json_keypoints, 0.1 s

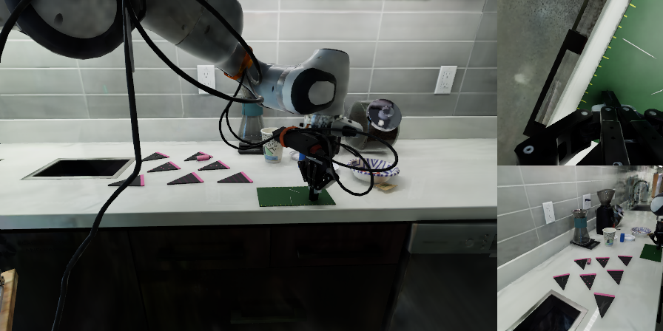R 753 -23 16, -2 0 -100, 14 99 0, 1. Camera 261 -426 351, 53 76 -38, 82 -58 0
{"arm": {"points": [756.4, -22.8, 135.7, 752.0, -32.9, 15.7, 754.9, -12.3, 15.7]}}

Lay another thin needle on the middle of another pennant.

{"arm": {"points": [758.1, -24.8, 126.5, 755.8, -34.5, 6.5, 758.6, -14.6, 6.6]}}
